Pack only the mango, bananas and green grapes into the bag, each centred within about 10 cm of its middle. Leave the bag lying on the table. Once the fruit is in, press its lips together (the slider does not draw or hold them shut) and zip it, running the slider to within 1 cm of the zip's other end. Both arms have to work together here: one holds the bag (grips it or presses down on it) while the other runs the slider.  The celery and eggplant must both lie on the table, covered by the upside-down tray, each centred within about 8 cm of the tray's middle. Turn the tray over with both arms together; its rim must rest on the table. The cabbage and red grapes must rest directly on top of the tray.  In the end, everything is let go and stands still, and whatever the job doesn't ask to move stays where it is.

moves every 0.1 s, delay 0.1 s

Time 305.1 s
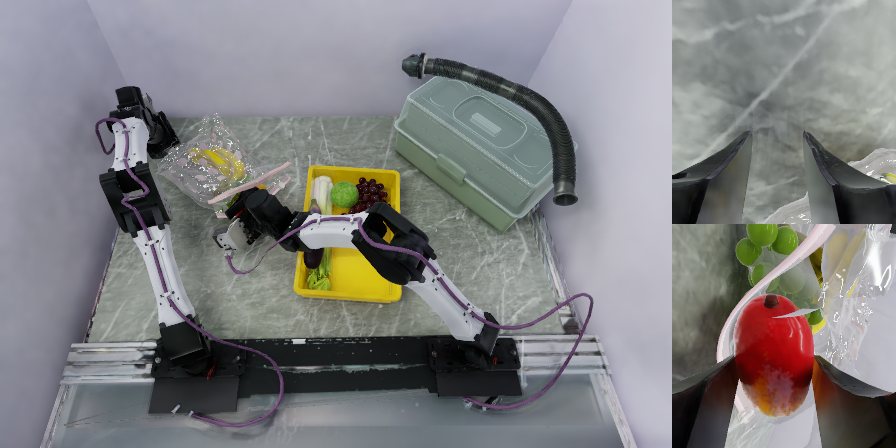C559 R445720401430548554462412529054 L385727448496583555586475545040

R509495496500501499505 L501502501
R514490490500501499505 L501502500
R521486486500501499505 L502502500
R527481482499502499505 L501503500
R529477480 L500502500
R525476482498504501481 L495501502
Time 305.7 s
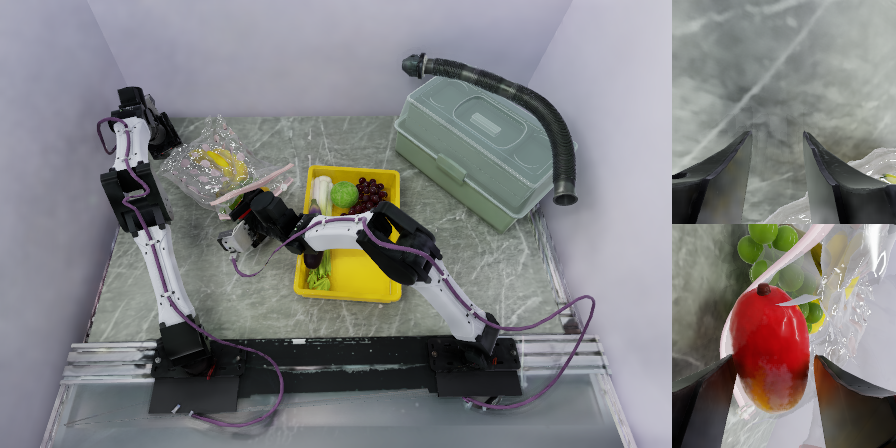C559 R448720398430548553461412529059 L388728447498584554586474543040

R522475483496506504480 L489500503502498502500
R519478484492511508485 L487498504503498502500
R519483484487514511491 L488498505503498502500
R520487484484517513491 L491498505503498502500
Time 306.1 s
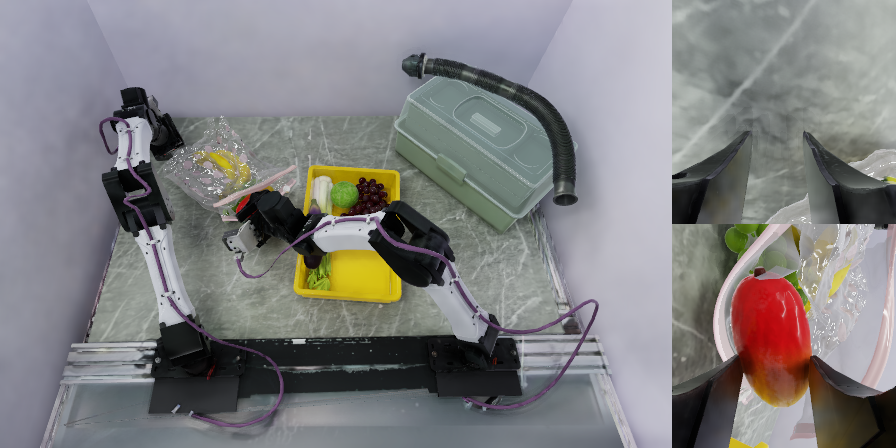C559 R452715394429547552467412534049 L389728447500585553586474543040

R523488485482519514491 L491498505503498502500
R525489487482521514490 L491498505503498502500
R525490488481522514490 L492497505502498502500
R524493489481521514490 L493497504502499502500
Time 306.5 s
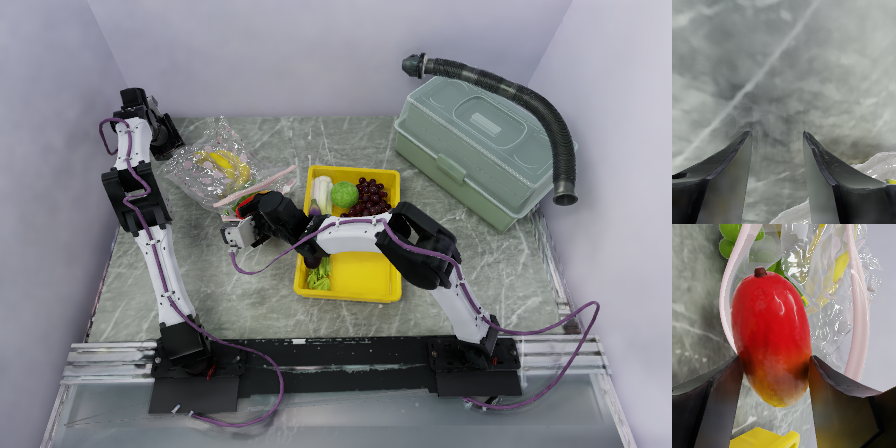C559 R454713392429546554482415549049 L388729447499584554586474543040

R523497490480521514490 L496498503
R523501491479519514490 L498498503
R521501492479518515490 L498498502
R521502494479517516490 L499498502
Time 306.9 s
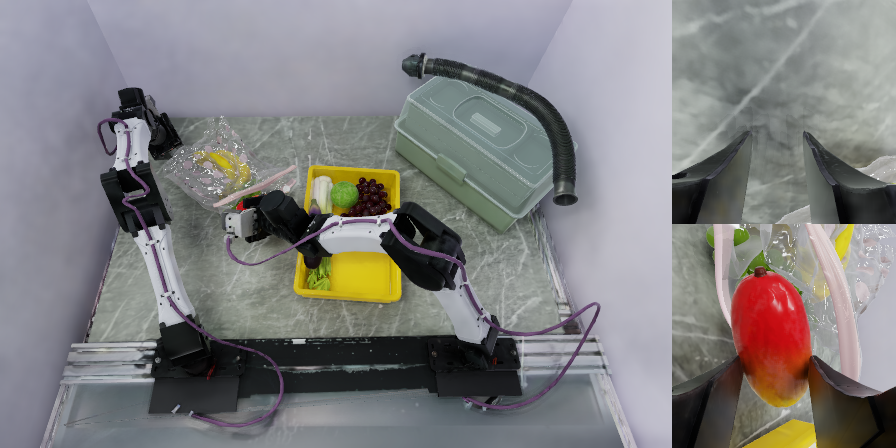C559 R456712391430545555502424565049 L387728447498584554586474543040

R519500496480516517490
R517499498480516518490
R516497501481516520490 L501502499
R515495503481516521490 L502504498
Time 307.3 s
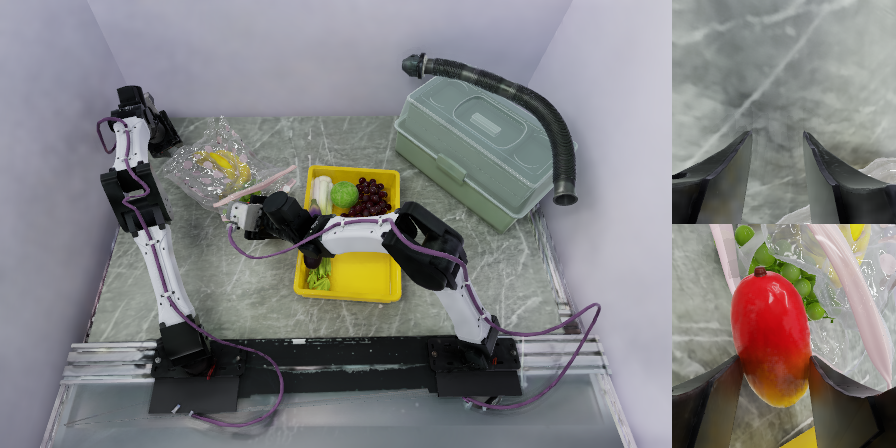C559 R457715390430545555522440577049 L386727448497583556586474543040

R514496502481516521490 L502504498
R512496502481515521490 L502504498
R512498500480514521490 L502504498
R511501499480514520490 L502504498
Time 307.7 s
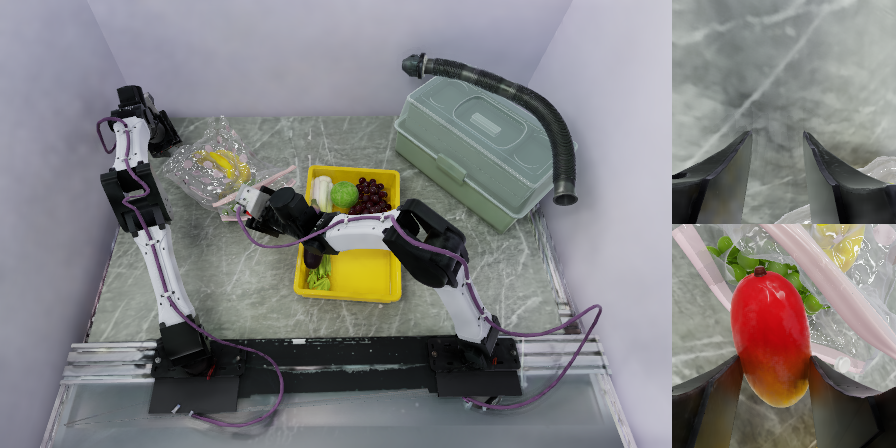C559 R458715392428540556541459582049 L386727448497583556586474543040

R511503499479513519490 L502504498
R512504498482512515490 L502504498
R512506498485510512490 L501504498
R512506498489508507490 L501504498
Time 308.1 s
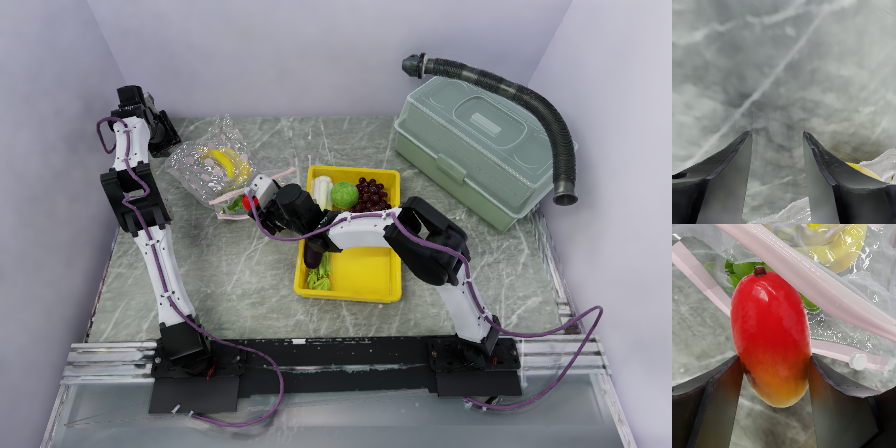C559 R458714392426537556553480583049 L386727448497583556586474543040

R512506497492507504490 L501504498
R513506498494506501490 L501503498
R513506498496505500490 L501502498
R513506499497505499490 L501501498
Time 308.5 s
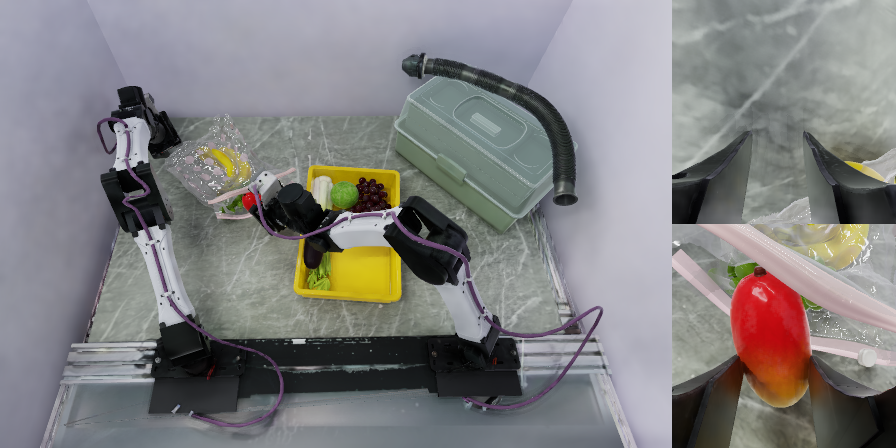C559 R457715392425536556555486582049 L387728448497583555586474543040

R514506499497504499490
R513505499497504498490
R511503499498503498490
R508500501499503498490
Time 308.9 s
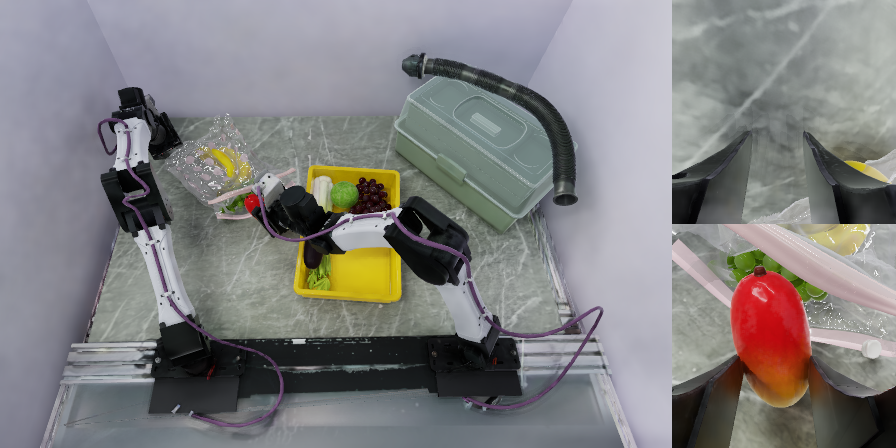C559 R459717391426537556556488582049 L387728448497584555586475544040

R506498501500502498490
R503497502
R501496502
R500496501 L500498500
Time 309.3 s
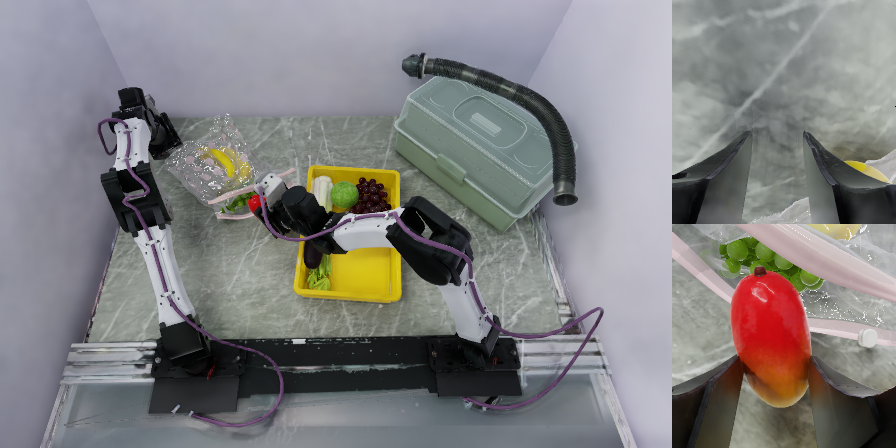C559 R461717391428539557557488581049 L387728448497584554586475544040

R499496501 L500498500
R498497500
R498497500 L500497501
R498498500 L500498500
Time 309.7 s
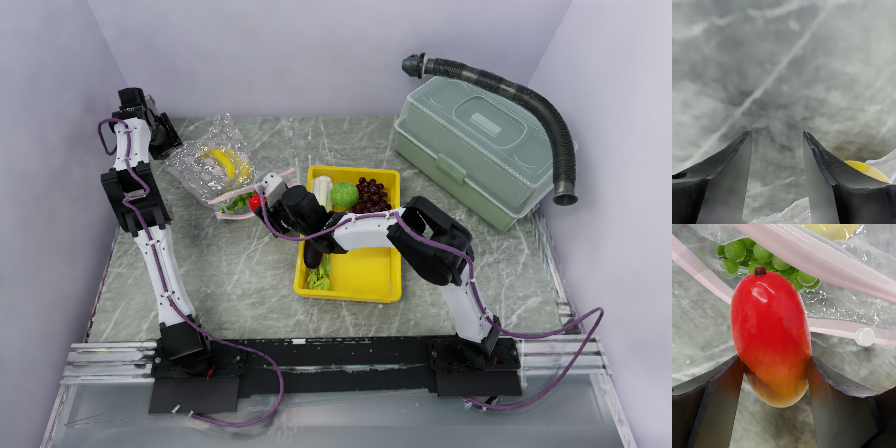C559 R461717391428539557558487581049 L387729448497584554586475544040

R498498500 L500498501
R498498500 L499498501
R498498500 L499498501
R498498500 L499498500
R498498500 L500497501
R498498500 L500498501
R498498500 L500498501
R498498500 L500498501
R500497499503499497490 L500498501
R500497498506497493490 L500498501
R502495496510495487490 L500498501
R503494494513494482490 L500498501
R502493491515492479490 L500498501
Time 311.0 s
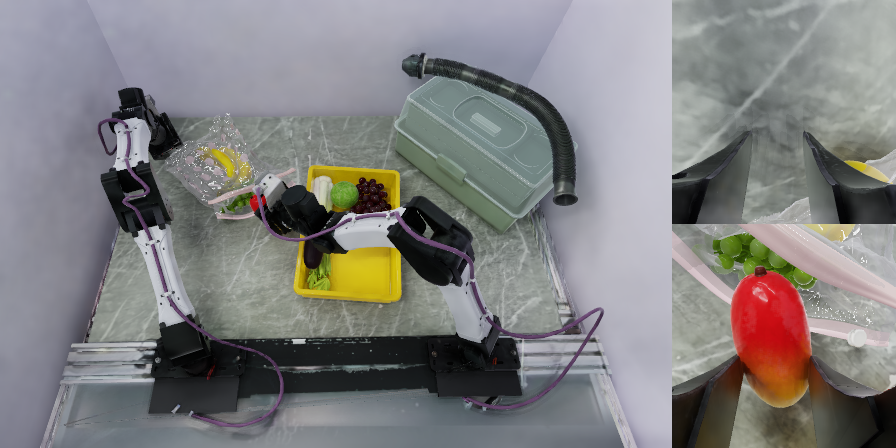C559 R463717392430541558554477581049 L387729448497584554586475544040

R500492490517491478490
R499492492517491477490
R500494495517491476490
R499495498517489476490
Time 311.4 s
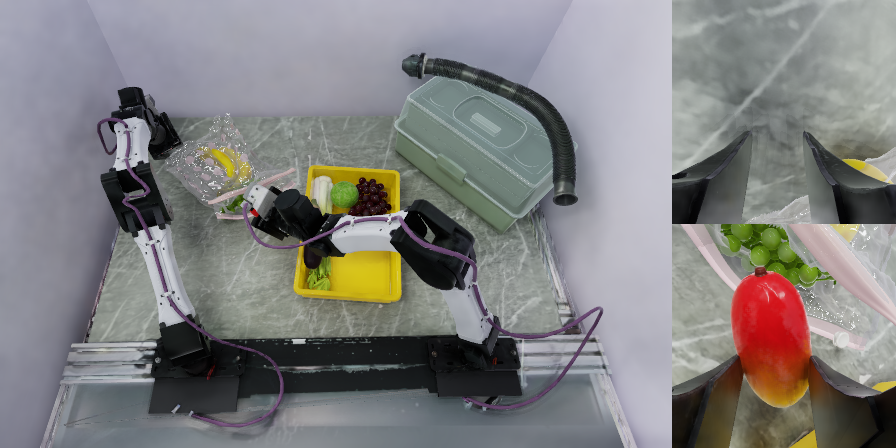C559 R463715390432544559542458580049 L387728447497584554586475544040

R499496499516488477490
R498499500516487476490
R497500500515487476490
R495501500515486476490
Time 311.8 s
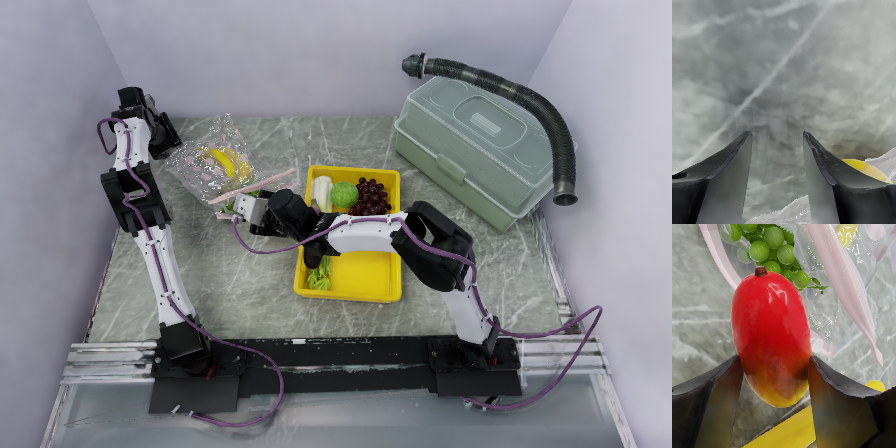C559 R462712390435547559524438575049 L387728447497584554586475544040

R494505500515486475490
R495510500514486474490
R496515500514486473490
R495520500513486473490
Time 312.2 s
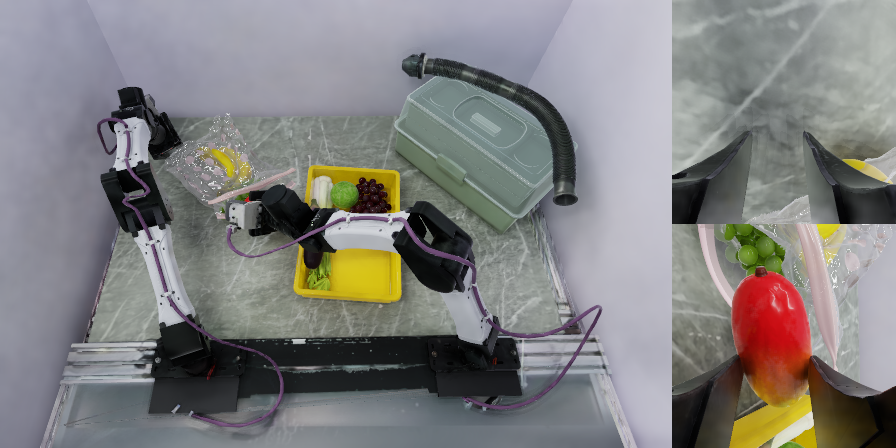C559 R461706392436548559500423563049 L387728447497584554586475544040

R496525499513486472490
R494530501510487475490
R492530502509488478490
R489531505507489482490
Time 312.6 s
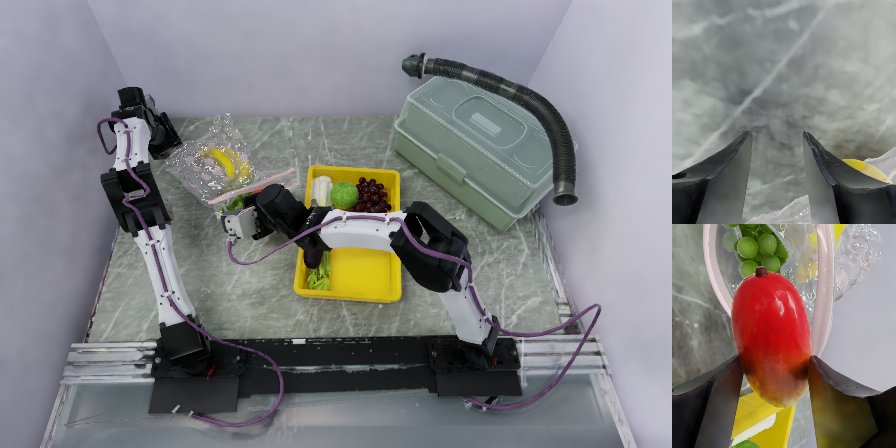C559 R459707393438552559479417551049 L387728448497584554586475544040

R487531507507489484490
R487532508506489486490
R487533509505489487490
R487532509503490490490
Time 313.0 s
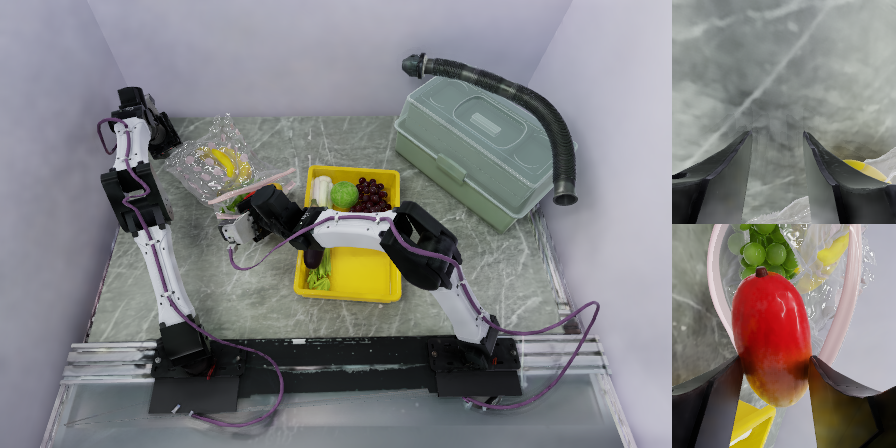C559 R456711395439553558465416541049 L387728448497584555586475543040

R486530511502492494490
R487528513500493496490
R487527514500493498490
R489524511499494499490
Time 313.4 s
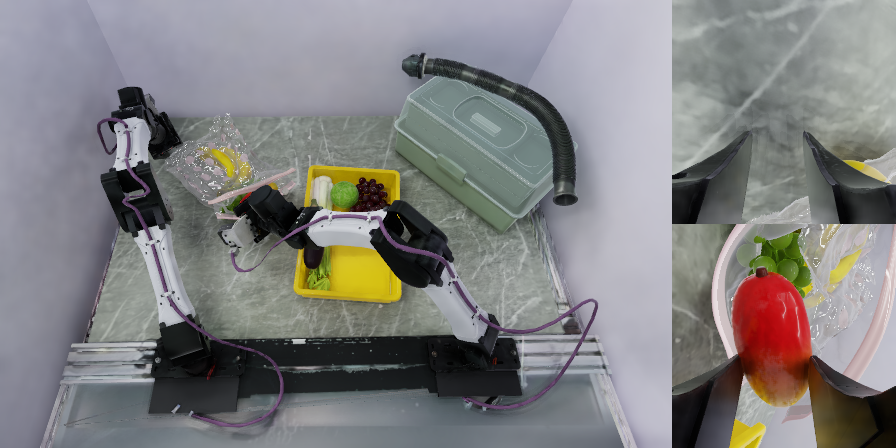C559 R453714399438554556459416535049 L387728448497584555586475543040

R489522508498494499490
R489521507498494499490
R488520507498495500490
R489521507498495499490
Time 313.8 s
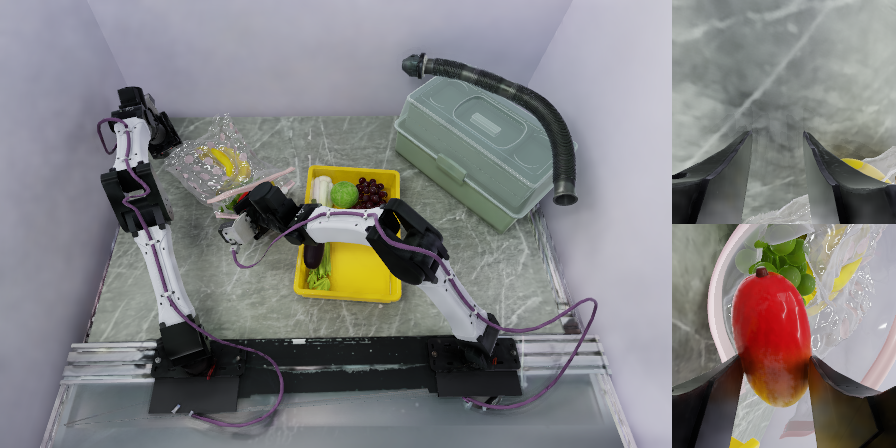C559 R451716401436554554458416534049 L386728448497583555587475543040

R491520505498496499490 L500502498
R492518503498496499490 L501503497
R494517500497496499516 L502504495
R495516499497497499516 L502504495
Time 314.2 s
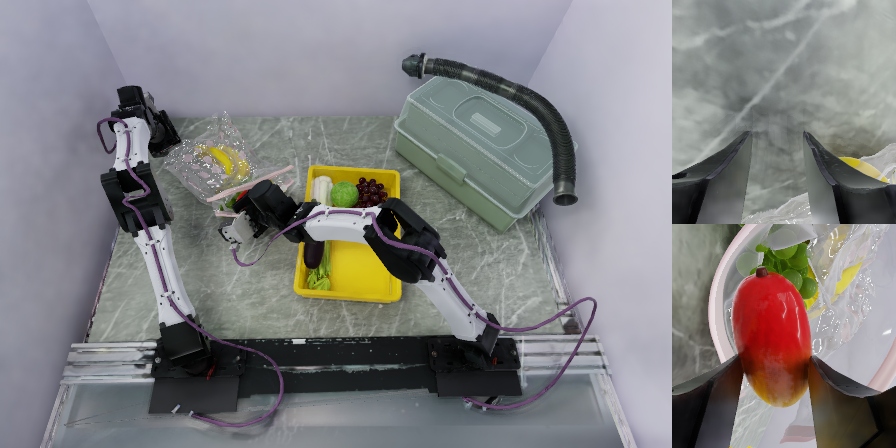C559 R451716402435554554457416533050 L386727449496582556587474543040

R496514499497497499513 L502504495
R497513499498498499500 L501504495
R497513499498498499500 L502504495
R497513499498498499500 L502504495
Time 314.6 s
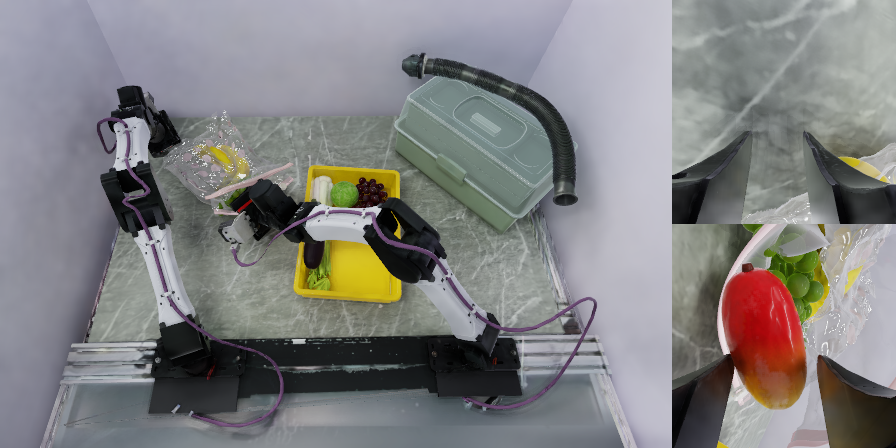C559 R450716402435554553457416533063 L386727449496582556587474543040

R497513499498498499500 L502504495
R497513499498498499500 L502504495
R498513499498498499500 L502504495
R498513499 L502503496
R499511500 L502502496
R500507501 L501502496
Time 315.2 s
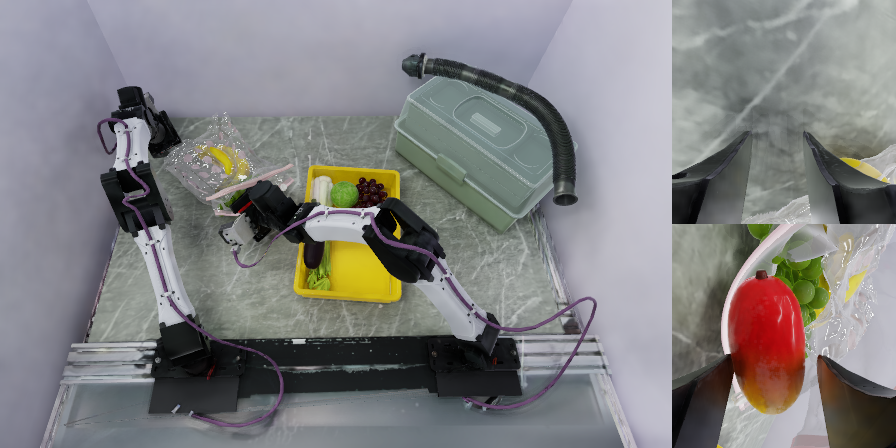C559 R450720401434556551455417533063 L386728449496583556587474543040

L501501497
R499496501 L500500498
R499496501
R499497501
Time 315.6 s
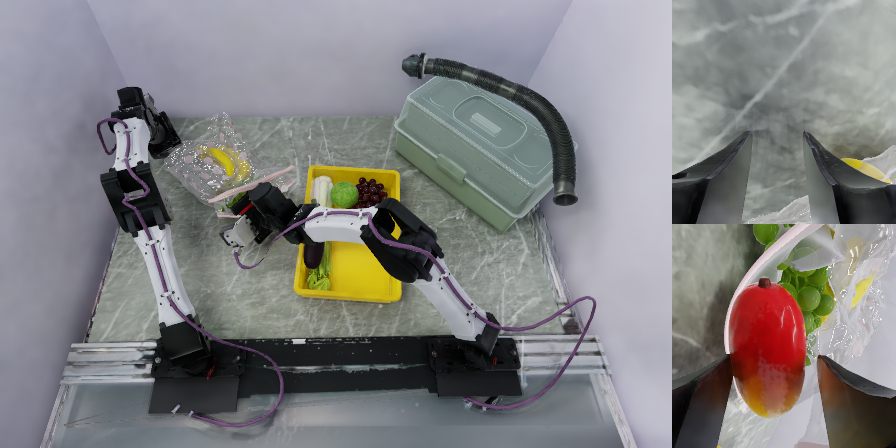C559 R450720401434556551455417533063 L386728448497583555586475543040

R499497501
R499497501
R499497501
R499497500
R500498500
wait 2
R499496500499500500500
R499493501498500499500
R499490501497500498500
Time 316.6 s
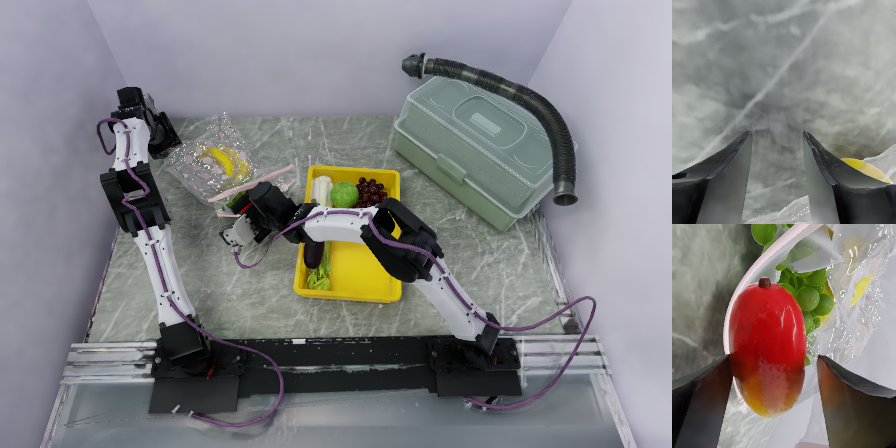C559 R450720401434556551455417534063 L386728448497583555586475544040

R499491501497500498500
R499493500497500497500
R500494500496500496500 L502499502
R500494499495500496500 L502499502
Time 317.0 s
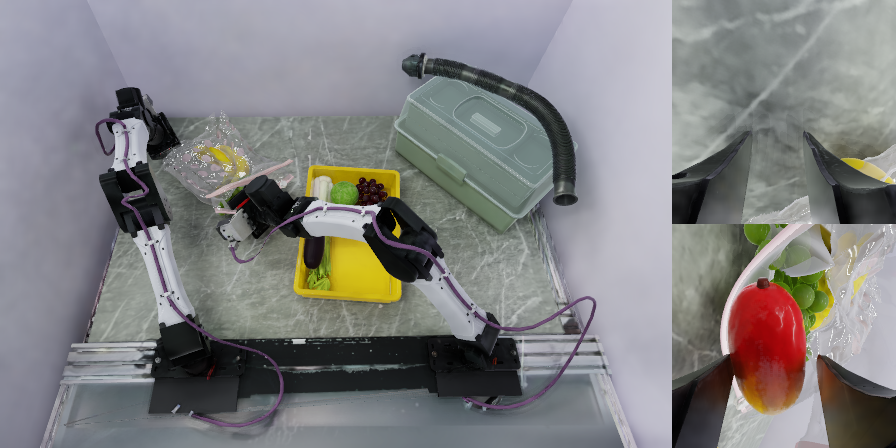C559 R449715402436558550453419535063 L385728447497584555586475544040

R500498499496500496500 L502499502
R501502498495500495500 L502499502
R502504498494500495500 L502499501
R502504498494500494500 L502499501
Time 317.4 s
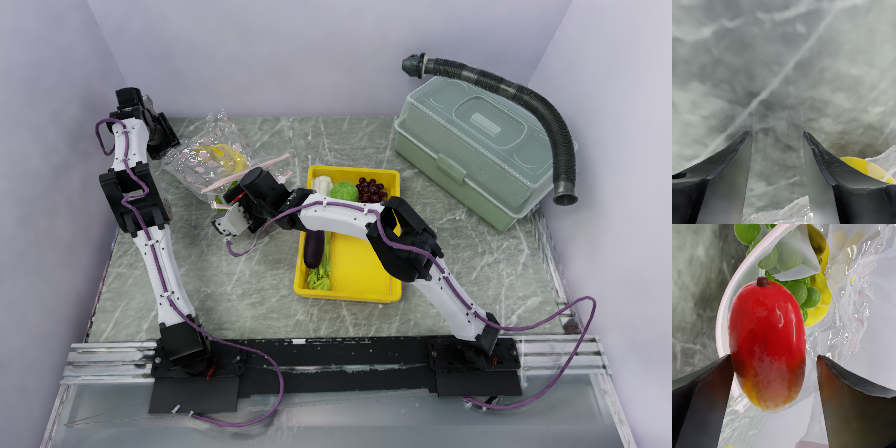C559 R448711403437560549452420536063 L385728447497584555586475544040

R502505498494500495500 L502499501
R503507498494500494500 L502499501
R503508497493499494500 L502499501
R503508497493499493500 L502499502
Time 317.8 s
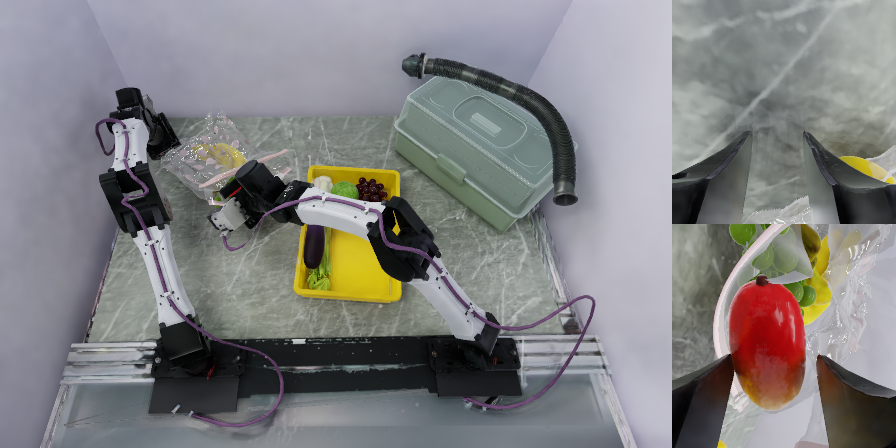C559 R447708404438562549451421537063 L385728447497584554586475544040

R503509497493499493500 L502499501
R503509496492499493500 L502499502
R504510495492499493500 L501499502
R504511495492499492500 L501499502
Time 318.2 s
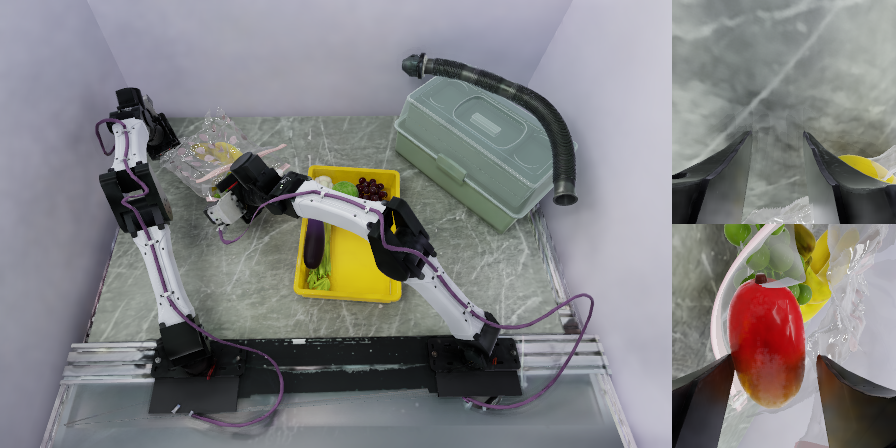C559 R446704405440564547449424539063 L385728447497584554586475544040

R505514494492499493500 L501499502
R506517493492499493500 L500498502
R507522492493499494500 L500499502
R507523492493499494500 L499498502
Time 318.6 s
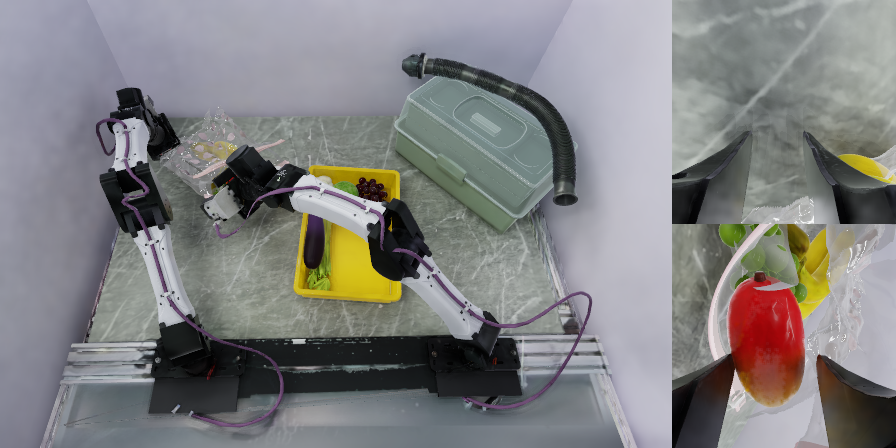C559 R445702405441566546447425540063 L386728447497584554586475544040

R506523493494499494500 L499498502
R506523493494499494500 L499498502
R505521493494500495500 L499498502
R504516495496500496500 L498498502
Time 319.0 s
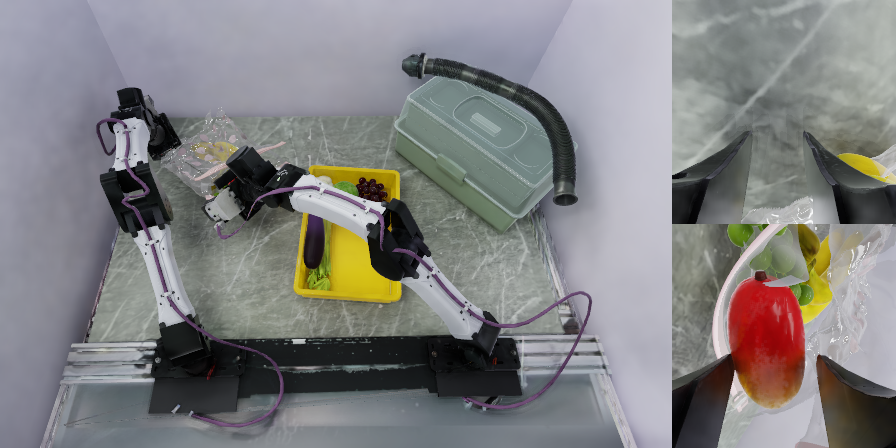C559 R447705404443570544445428542063 L386728447497584554586475544040

R502509497 L498499502
R500503499 L498499501
L498499501
L498499501
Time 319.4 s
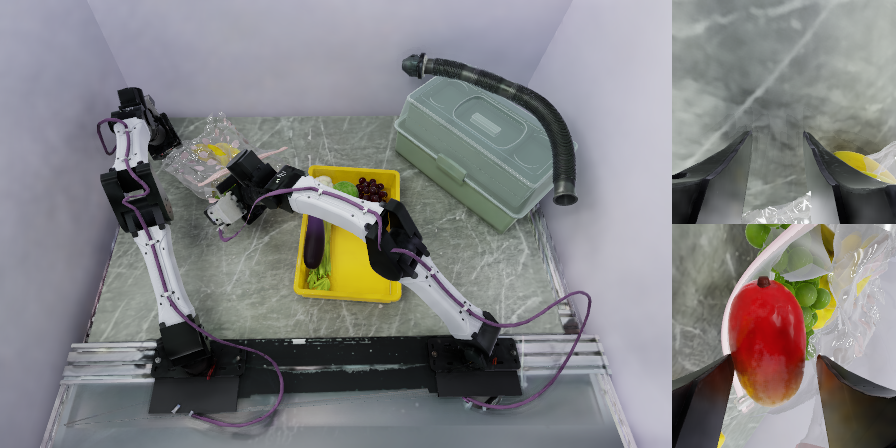C559 R447708404445572543443430544063 L386728447497584554586475544040

L498499501
L498499501
L498499501
L498498501
L498498501
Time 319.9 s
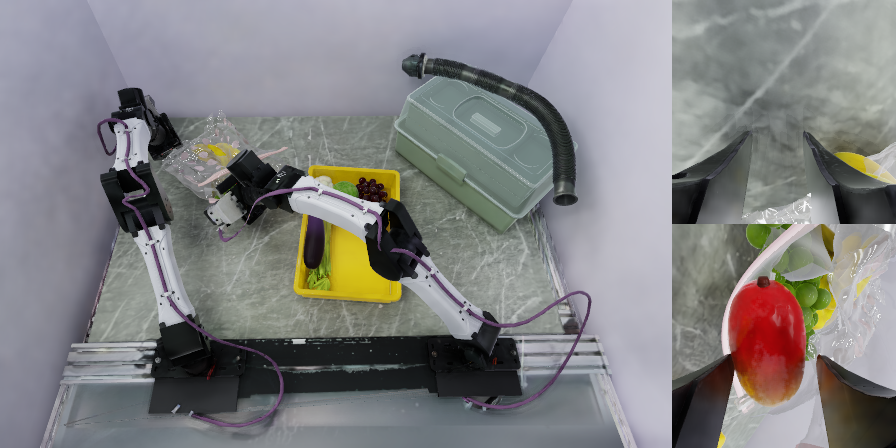C559 R447708404445572542443430544063 L386729447497584554586475544040

L498498501
L498498501
L498498501
L498498501
L498498501
L498498501
L498498501
L499498501
L500498501
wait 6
R500497501502497498500
R500496501505493495500
R499494501508488491500
R498493501511483488500
R498492502513479485500
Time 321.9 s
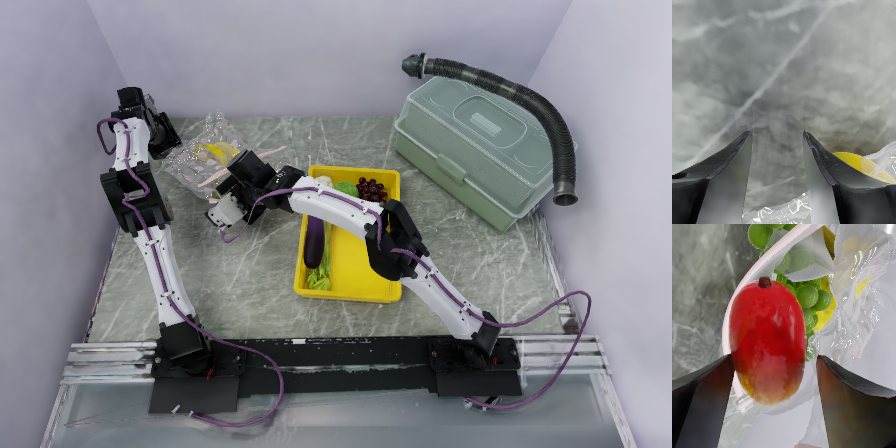C559 R447707404445572542438431538062 L386728448497583555586474544040

R498493501514477483500
R499494500512479485500 L501502499
R499496499511481486500 L503502498
R499498497507486490500 L504502498
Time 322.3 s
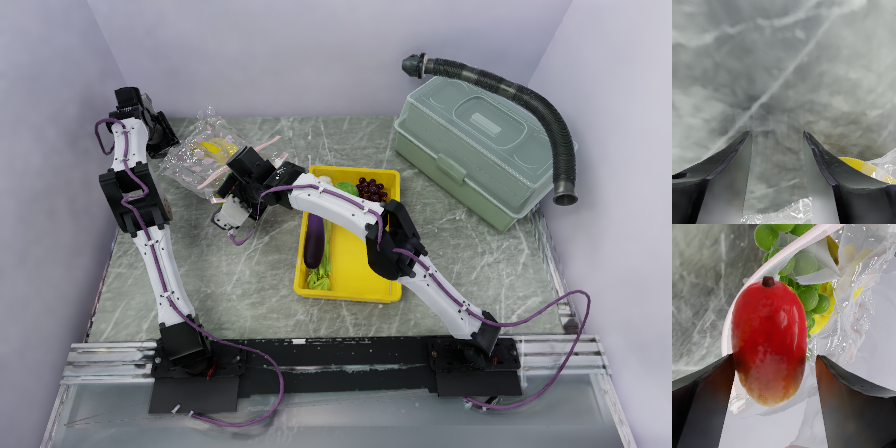C559 R447705405446573542428434522061 L385728448496583556586475544040

R499498497505489492500 L505502498
R499499497503492495500 L505502498
R499500497502494496500 L505502498
R499500497502495497500 L505502498
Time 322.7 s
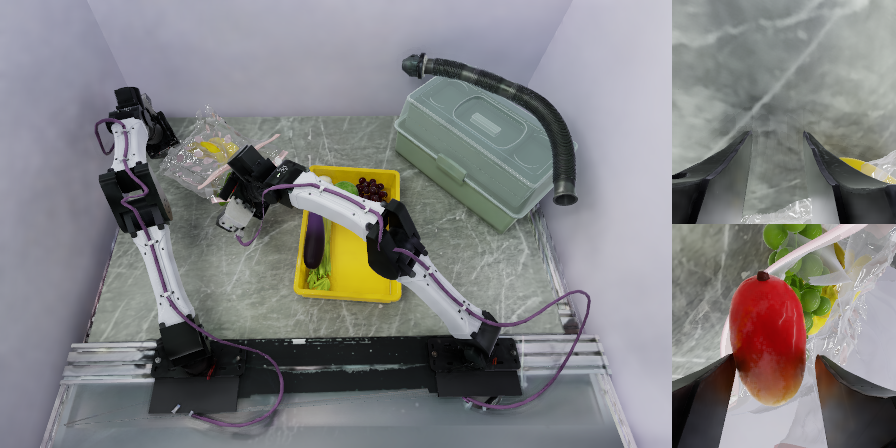C559 R447705406447574542423437514061 L384728448496583556586475544040

R499500497501495497500 L505502498
R499500497501496497500 L505502498
R499500498501497498500 L505502498
L505502498
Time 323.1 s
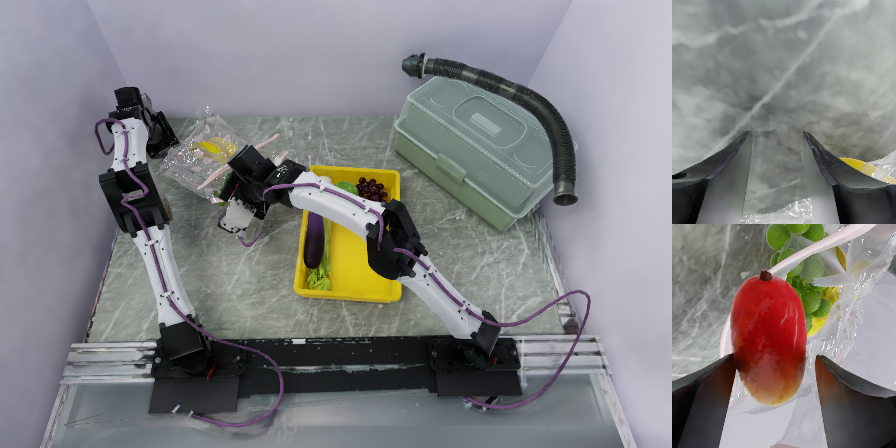C559 R447705405447575541422439511061 L385728448496583556586475544040

L504502498
L504502498
L503502498
L503502498
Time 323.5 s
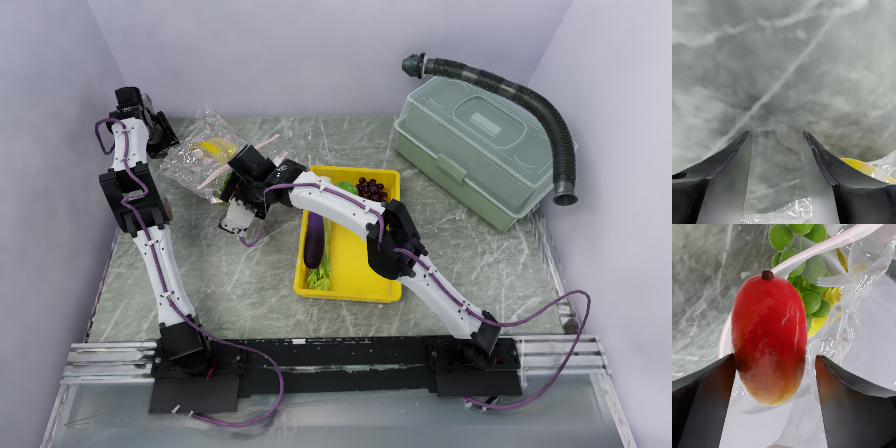C559 R447705405448575541421439510061 L385728448496583556586475544040

L503502498
L503502498
L503502498
L502501499
L502501499
L502501499
L502501499
R501502501497503503500 L502501499
R502503502495505505500 L502501499
R504504505491509509500 L502501499
R506505507489511512500 L500501499
R507506509487513515500 L498501498
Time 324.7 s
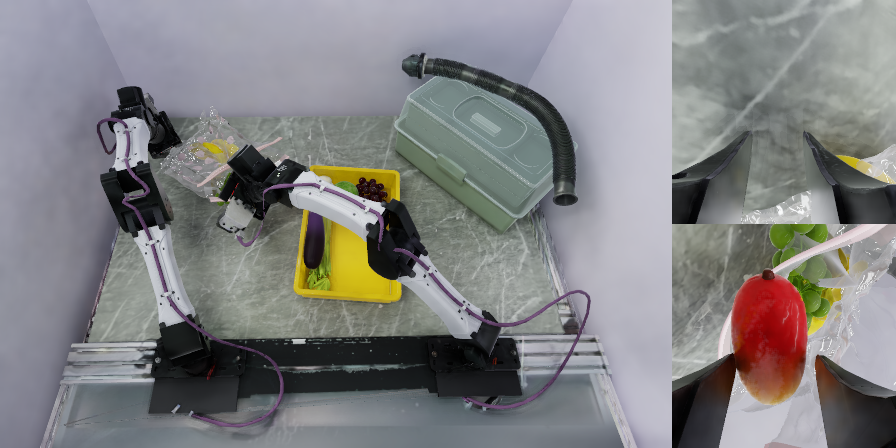C559 R447705405447575540424437518061 L386728448496583555587475543040

R507506510486514516500 L496501498
R505498509488513517500 L494501498
R507497510488512516500 L495502498
R508497510490510512500 L495502498
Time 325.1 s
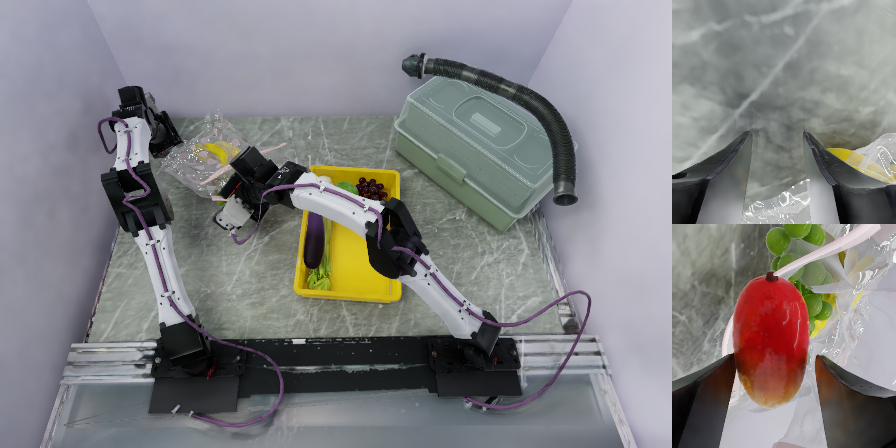C559 R447708405444574538431433529061 L387727448497583556587475543040

R508494509493507509500 L495503498
R508494507495505507500 L495504499
R508494505497504505500 L495504499
R509495504497503504506 L496504499
